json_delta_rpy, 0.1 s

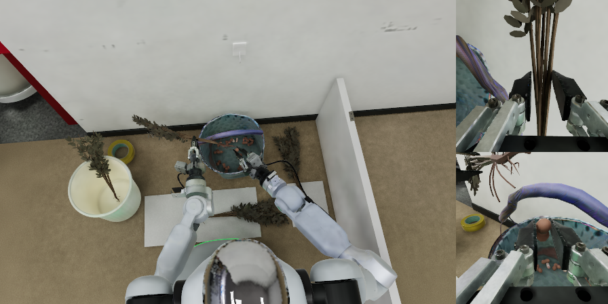R 533 -39 356, 80 55 -24, 57 -82 -1, 13. L 574 120 392, 98 -2 -21, 21 12 97, 22. Camera 22 17 1636, 37 -2 -93, -9 -100 -2

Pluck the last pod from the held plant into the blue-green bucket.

{"right": {"position": {"x": 0.2, "y": 1.4, "z": -0.9}, "rotation": {"roll": 0.2, "pitch": -0.1, "yaw": 0.1}, "grip": 0.31}, "left": {"grip": 0.00}}
